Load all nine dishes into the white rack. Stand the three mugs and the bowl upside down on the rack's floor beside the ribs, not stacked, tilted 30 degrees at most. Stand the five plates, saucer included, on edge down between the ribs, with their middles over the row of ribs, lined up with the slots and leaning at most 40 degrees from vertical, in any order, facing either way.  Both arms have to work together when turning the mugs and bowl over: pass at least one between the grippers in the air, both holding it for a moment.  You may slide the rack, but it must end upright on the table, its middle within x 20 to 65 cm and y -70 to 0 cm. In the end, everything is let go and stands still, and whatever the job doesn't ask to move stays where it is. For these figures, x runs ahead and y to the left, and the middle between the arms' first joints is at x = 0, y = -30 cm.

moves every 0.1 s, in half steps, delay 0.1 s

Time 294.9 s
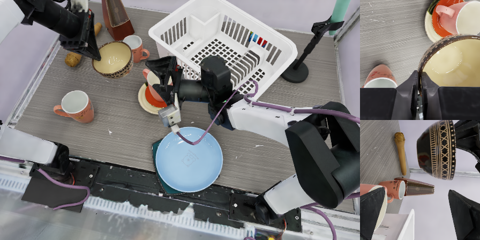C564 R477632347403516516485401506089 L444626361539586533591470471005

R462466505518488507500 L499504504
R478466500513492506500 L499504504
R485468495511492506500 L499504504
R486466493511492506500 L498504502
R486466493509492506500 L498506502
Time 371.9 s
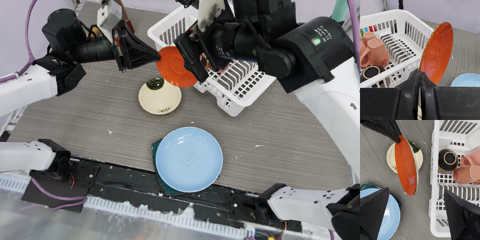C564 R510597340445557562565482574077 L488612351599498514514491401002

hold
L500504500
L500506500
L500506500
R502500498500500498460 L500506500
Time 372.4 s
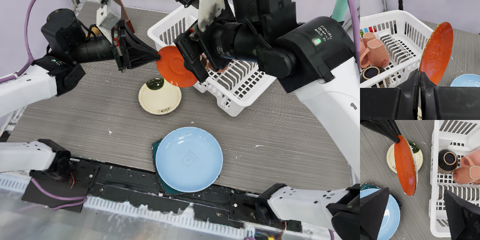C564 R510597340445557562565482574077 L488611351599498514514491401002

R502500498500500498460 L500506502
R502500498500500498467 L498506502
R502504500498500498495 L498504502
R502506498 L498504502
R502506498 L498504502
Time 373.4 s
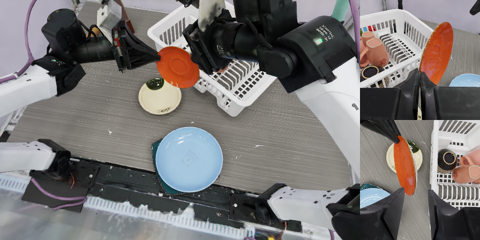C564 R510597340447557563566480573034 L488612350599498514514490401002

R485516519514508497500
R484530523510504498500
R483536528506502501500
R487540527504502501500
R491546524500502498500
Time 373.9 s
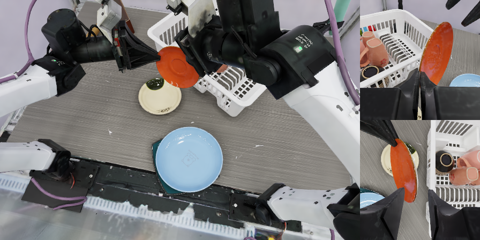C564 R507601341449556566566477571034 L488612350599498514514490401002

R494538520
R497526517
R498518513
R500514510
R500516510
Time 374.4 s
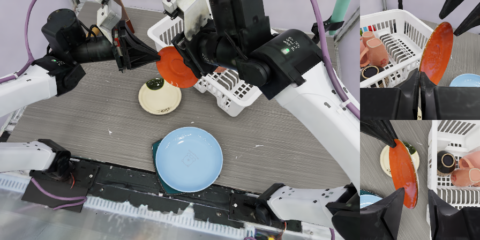C564 R506604343449556565566477571034 L488612350599498514514490401002

R502516510
R502514508
R501506506
R499500504
hold
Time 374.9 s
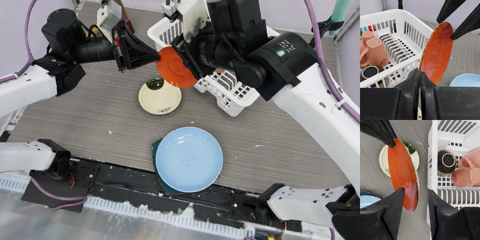C564 R506606344450556566566476571034 L488612350599498514514490401002

hold
hold
hold
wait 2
R502502500500500500465
R502502500500500500465
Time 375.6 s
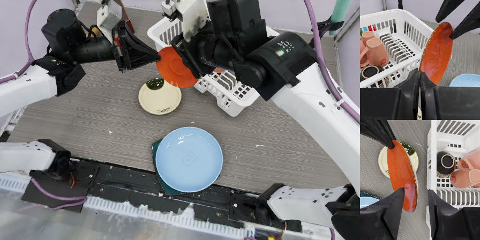C564 R506606344450556566566476571023 L488612350599499514514490401002

R502502500500500500478
hold
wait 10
L502500500500500500525
L502500498500500500525
L500500500500500500522
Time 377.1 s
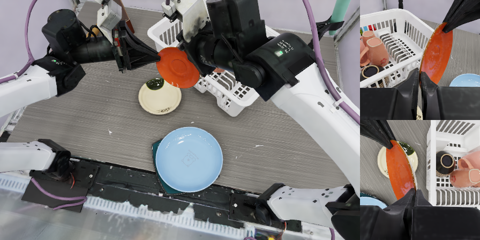C564 R506607344451557566566476571003 L488612351599498514514490401025

R498490498
R496486501
R496484501
R496486501
R496486501
R498486502
R519490515507496503498 L476502482491504504500
R540496527511494502497 L451500467483506507500
R572482557523504491498 L434524476463498509500
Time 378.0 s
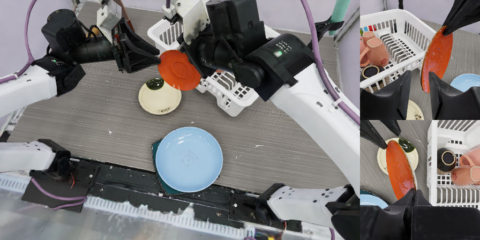C564 R508608345451557566566476571003 L487612350599499515514489402026

R593472581535516481498 L429548492447490510500
R608470601536528466498 L448610516418482518500
R624472614536540454498 L462662536396474522500
R642504613521546443498 L467690537385470527500
R652530609510548437498 L460700534383466527500
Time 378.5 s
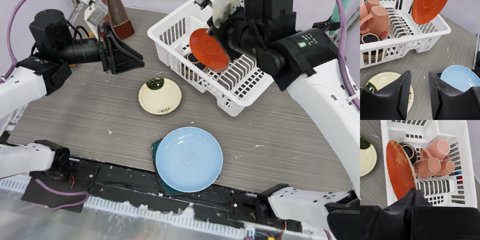C564 R531604361474551582571453552003 L476627355596516524529454416026

R652554599494542428497 L446682535391464528500
R650562589483536422498 L436664535397464526500
R612556594481522424498 L434640529409468522500
R582554596478512429498 L439612530422470515500
R542560579484504448498 L454582527441476510500
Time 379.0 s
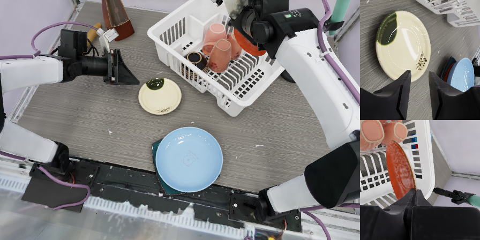C564 R555615380514559579556430543003 L464659362584548525554422467026

R516564562489500465498 L466568523453480507500
R508566529492500479498 L486550513468488504500
R504562511493500487498 L499536504478492502500
R505554503492502491498 L504516501488496500500
R502544500493502493498 L505504503
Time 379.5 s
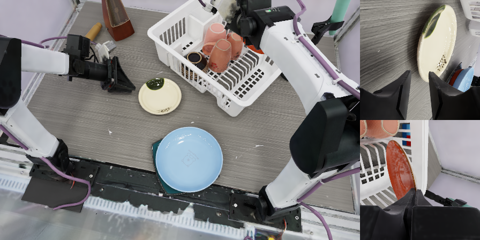C564 R557624386521562576547426548003 L460671364580557522559420491026

R503530504495502495498 L503498506
R502526502495502495498 L503498506
R502528502495502495498 L503498504
R502528500495502493498 L503498504
R502528500495502495498 L503496504
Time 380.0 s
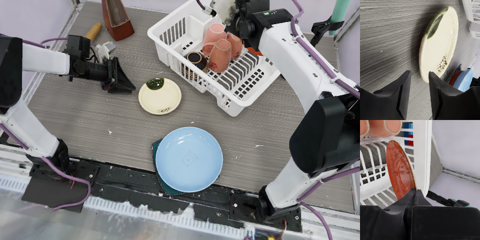C564 R557625386521562576546425548003 L460671364579557522560420492026

R500522500495500495498 L503494504
R498510500 L503494504
L502494502
R498494500 L502496500
R498496498
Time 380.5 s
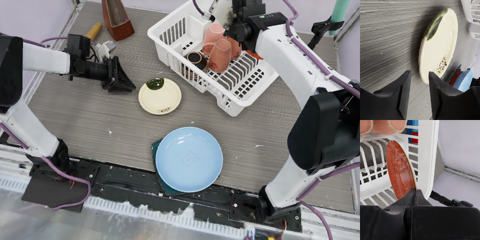C564 R557629386523563574545425549003 L460671365579557522559420492026

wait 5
R500496498
R500496500
R500496500
R496494503505498507498 L509500504506500497500
R493490507513498512498 L518500509511500496500
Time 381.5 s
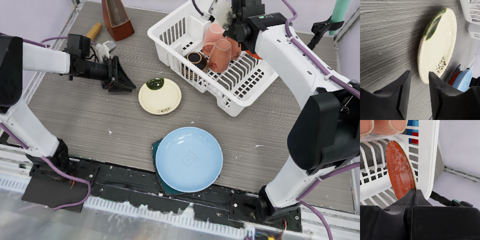C564 R557629386523563574545425549003 L460671365580556522559420492026

R493490507515496515498 L526506507511498496500
R495484507518496517498 L533514500509500496500
R498490509517498515498 L531526490
R500500510517500513498 L528532488
R500518510514502509498 L524534485498498502500
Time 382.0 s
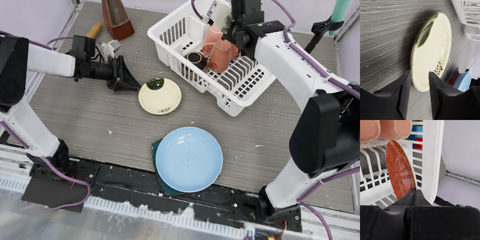C564 R555632387519560577546425547003 L466671365582552522556418488026

R502534508510502508498 L521534482497498505500
R500542502506502509498 L510530488497496505500
R498550500502500510498 L502524491499496506500
R500546498494500513498 L497518496501494506500
R502542498487498515498 L495516497503494506500
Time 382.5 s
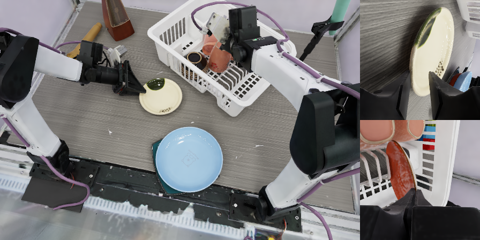C564 R556641386519560578546425547003 L469674363583552520555417489026

R504534501481500518498 L493516497503496506500
R507536503478500521498 L493518497501496506500
R505532505476500521498 L496514499501496506500
R504526507476498521498 L498508500503496506500
R501522506478498521498 L498506500
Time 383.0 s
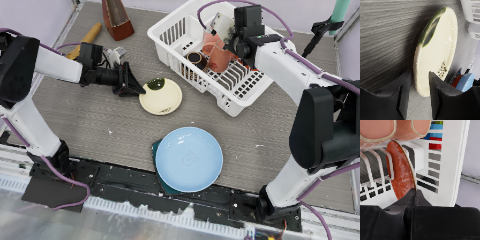C564 R558643387515566573552432551003 L469675363582554522556418490026

R502520508480498520498
R502514510485500517498 L498504498
R505510513489502514498 L498504498
R502508510490502512498 L498502498
R500508508492502512498 L498502498
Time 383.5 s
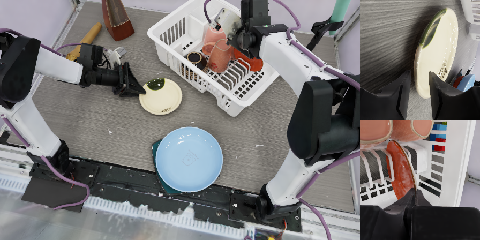C564 R559644389511571569555438555003 L469675363582553522556418489026

R499506506494502509498 L497502496
R501508504496502509498 L497502496
R501508504495502507498 L498502498
R501508504495502507498 L497502496
R501506504495500507498
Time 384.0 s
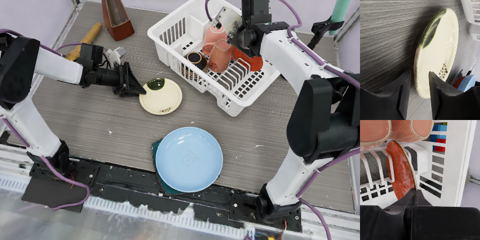C564 R559644389510572568557439556003 L469675363581554523557419489026

R498504502497500505498 L498502498
L498502498
hold
hold
hold
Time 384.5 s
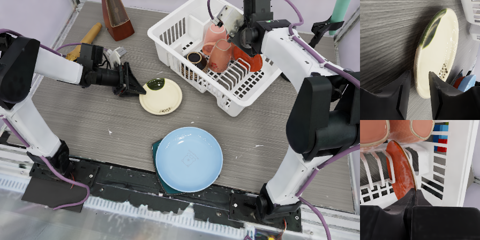C564 R560645389509573567558441556003 L469675363581554523557419489026

hold
R500500500500500500524 L498502498498502500474
R500500500500500500525 L498502498498502500474
R500500500500500500522 L502498500500502498483
L505494505
R502504498 L505494505
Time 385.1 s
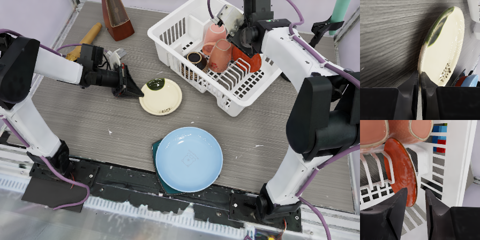C564 R559644390509573568558441556027 L468677362580556522559420490004

R502506498 L505494505
R502504498 L505494503
R502504498 L505494503
R502504498 L505494505
R502504498 L505494505
R500504498 L505494503
R493490475494502499500 L501478494494500499497
R486476452487504498500 L497460482486500501497
R472454438487504505500 L496436478488504502497
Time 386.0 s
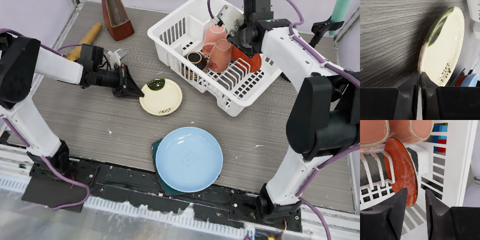C564 R559645388509575565559443557027 L468677362580556520559419491004

R453424436492500512500 L498412480496506501497
R437408408498502541500 L507384464524528495497
R430410381497506568500 L515370444545548489497
R432432342490514592500 L529362439571566486497
R433460315480518606500 L547358440588578481497
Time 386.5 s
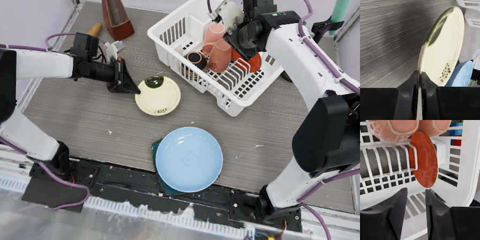C564 R549633373492577563571459558027 L468662356581556516558423472004

R435482305473520609500 L563352469602576478497
R433484305470522608500 L569346497610570476497
R426484313471520603500 L576336522614560478497
R423486317472518597500 L583326537620554476497
R435528337468516584500 L590316541624548476497
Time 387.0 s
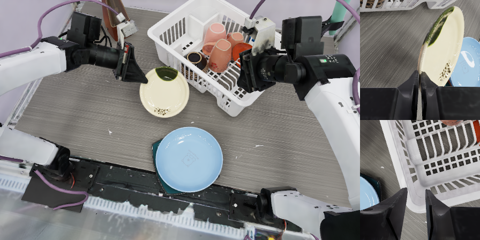C564 R541629338457568560587514547027 L480639357590541510529456415004

R449566355465512572500 L594310545628544475497
R466602388462508554500 L599308546630536478497
R478616419465504541500 L603312549631528482497
R479600447475502529500 L609342546631520495497
R482586461483500520500 L613368545629512505497
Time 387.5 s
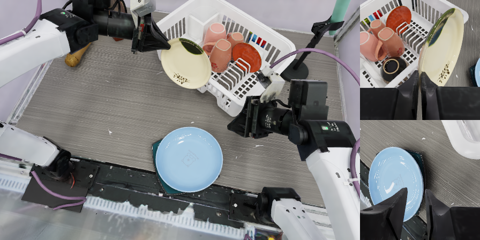C564 R537648315442565549581550530027 L499609363597525507501523403004

R482564469491498514500 L616434528622510527497
R483548475496496509500 L613490513613506545497
R485528485499496506500 L591542494592506553497
R486512491501496506500 L568572485574506557497
R487502496503496504500 L539564490556502544497
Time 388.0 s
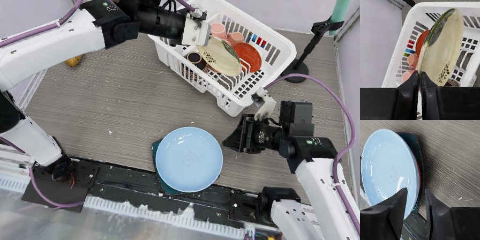C564 R536657310440566546580555525027 L523613359590543509474570433004

R491502498503496504500 L526540497545500530497
R491504496 L515512501531498512497
R493506495 L511496502521498502497
R493504495 L507484507515496495497
R495502495 L504484507511494494497
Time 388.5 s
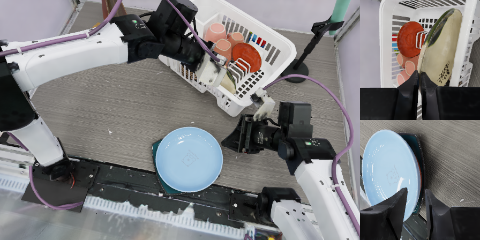C564 R535658310440565546579556525027 L526623356582556511459572444004

R496498499 L505480507509494492497
L506476509511494492497
L508472509510494490497
L508472509510494490497
L507472507508496490497
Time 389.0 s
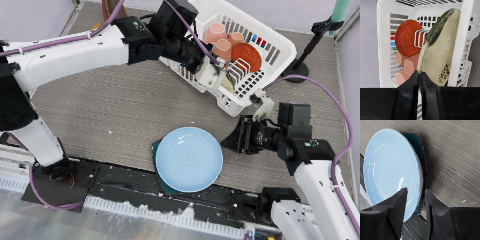C564 R534657310438564546578556527027 L526625356582556512458572445004

L505472505506496491497
L503474506505496493497
L500478502503498495497
L498484498
L497486496
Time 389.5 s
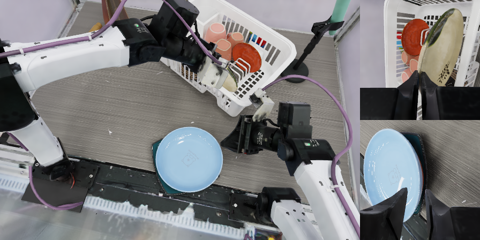C564 R534657310438564546578556527027 L527623357583554515461575447004

L497486496
L497486496
L497488496
L498492498
hold
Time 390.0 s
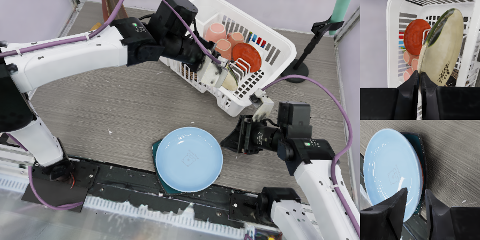C564 R534658310438564545578556527027 L527621357583553516462576448004

hold
hold
hold
R497508505504502497500 L505498505501494494497
R492516512506504497500 L511496512505490485497
R486526511506504497500 L510504510507488482497
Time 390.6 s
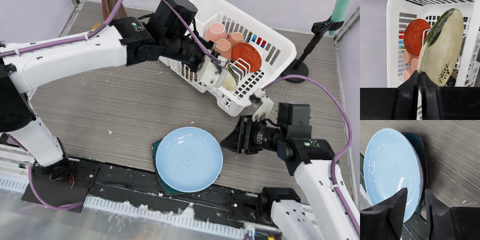C564 R533658310437564545578556528027 L527621357584552516463576447004

R485530509506508497500 L508516509509490484497
R487528509506508497500 L505536507506492489497
R489526508506510497500 L505546507507496493497
R493524504504508497500 L503558506503496495497
R494524499500506498500 L500564502502498498497
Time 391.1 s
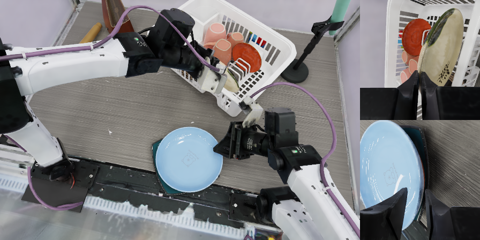C564 R530664308437565543578556529027 L527627357585548520468578447004

R498516502 L498568502500498502497
R502508508502506498500 L498572502497498507497
R504502511504506497500 L501556504
R504502509504506497500 L503546506
R506502509502506498500 L505544505
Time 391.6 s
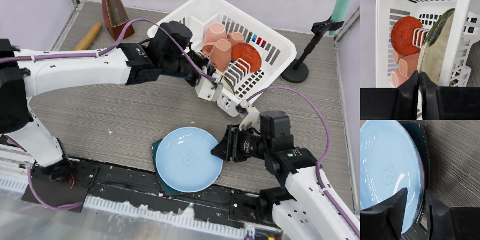C564 R528666307437565543578556529027 L526633356585549519468578446004

R505502507502506498500 L503544506
R505502507502506498500 L503546506
R505502505 L501544504499498504497
R503502504 L498528502
L500508502
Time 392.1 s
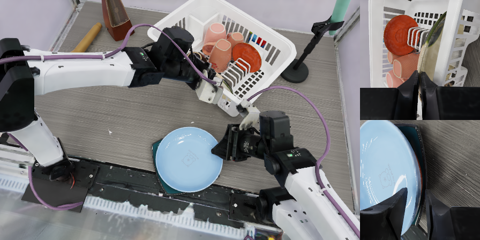C564 R529667308439566545579555527027 L527639357584551520466577445004

L502494500
L500494500
L500494500
L500496500
L500496500
L500496500
L500496500
L500496500
L500496500
L500496500
R500500498500500500473 L500496500500500500519
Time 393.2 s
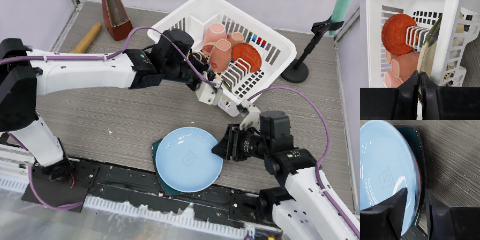C564 R529667308439565545579554527027 L527639357584551520467577445004

R500500498500500500473 L500496500500500500519
R500500498500500500482 L500496500500500500517
R497498496500498502495 L495508497497500505500
R497498496500496502495 L493512495495500507500
R497498496500496502495 L493510495495500507500
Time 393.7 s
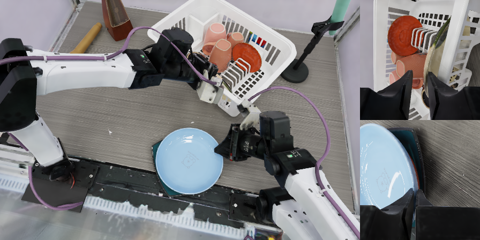C564 R530667308440566546580554526005 L528637358585548521469579447022

R497498496 L493510495495500507500
R497498496 L493508495497500507500
R497498496 L497504496
R498498498 L498502498
R497498496 L498504498
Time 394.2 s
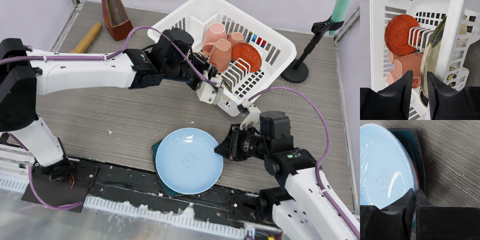C564 R529667308440566546580554526005 L527638357584549521468578446022

R500488490494498499495 L474496483497500505500
R500478482487498498495 L453490467495500507500
R502462481489500498495 L433480450494498509500
R500442490492500500495 L424474444494496509500
R499418506500504502495 L421468432489492508500
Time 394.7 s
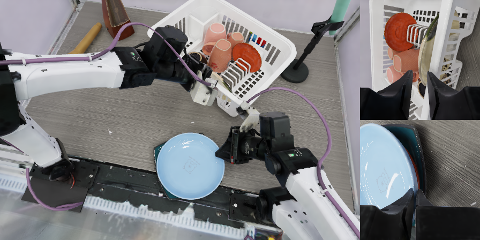C564 R530667304441570540580554526005 L520632351583551520466577446022

R499404516505508503495 L417468421483490507500
R505386536513516504495 L421460399476486505500
R514376548521522502495 L428450382472484501500
R526366562526530499495 L436450370465480499500
R537360572532538498495 L439456367461476499500
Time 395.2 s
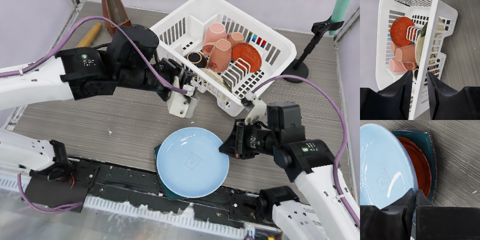C564 R532652307443569544582551526005 L507616330585551517469573439022

R550354578536546497495 L440474371462472505500
R559352580540550496495 L436490374463468509500
R569350582544556495495 L445544388473468520500
R577348583548560495495 L453590405481468530500
R590348582549564492495 L479632423492466534500
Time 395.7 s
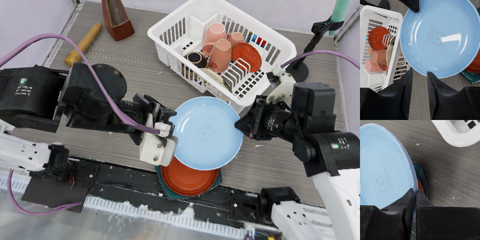C564 R541635317458564564589541518005 L498611302583555511470560426022

R602348582553570492495 L497664431497466537500
R615346579557574489495 L515684432501468535500
R623344578560576486495 L527682431501470528500
R635340573564580481495 L532662437503474516500
R642332570569582476495 L537644440501478506500
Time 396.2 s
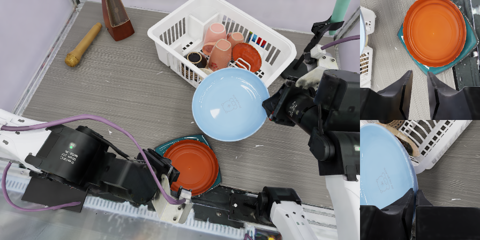C564 R559623326493556583596526491005 L497642283563575519462551423022

R646330557571580468495 L531626459502482502500
R649328542572576461495 L525612473502484500500
R647332524568572454495 L516592497504488501500
R645338510564570451495 L506578511507490503500
R635360502553564449495 L501554516506492501500
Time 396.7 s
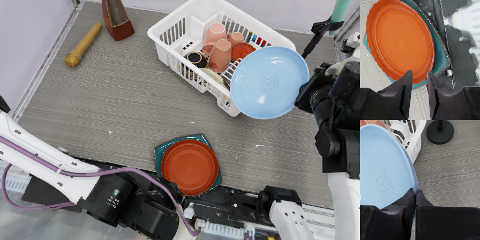C564 R578614330529542586593508465005 L499660276558579523462550422022

R626384496545562448495 L503538516504492499500
R613408492536556456495 L503526514504492499500
R602418490531552461495 L503524514504492499500
R591426486528548466496 L501526514504492499500
R582438484522546469496 L501526516504492501500
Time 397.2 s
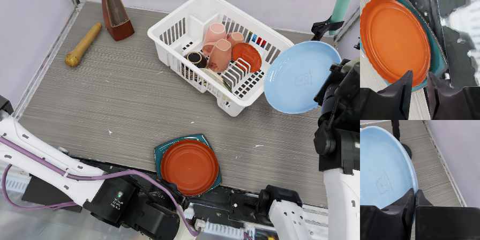C564 R596611329556528578583485446005 L499663276558578523463550422022

R567446487522540475496 L499524515504494501500
R557448489523534481496 L500516510
R546428495534530485496 L502504508
R538412499540526488496 L503498504
R533404502545524489496
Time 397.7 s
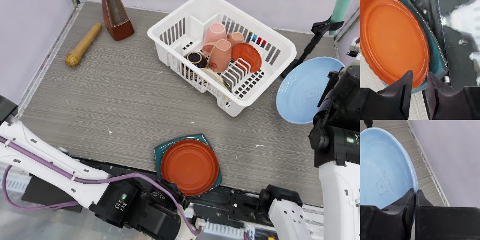C564 R601617327564532570577472442005 L499666278557578526464552422022

R529404502545522491496
R529406502545522491496
R529406502545522491496
R527408503543522492496
R523414504541518492496
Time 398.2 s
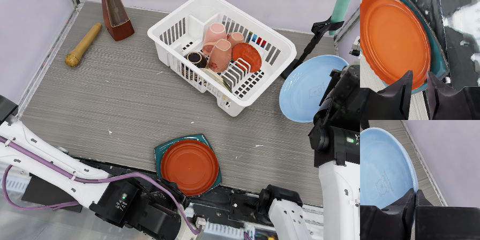C564 R603615327567528569574474439005 L499666278557578526464552422022

R517424503535514493496
R511434506529508494496
R507444505526504495496
R503458506520502496496
R499474504512500498496
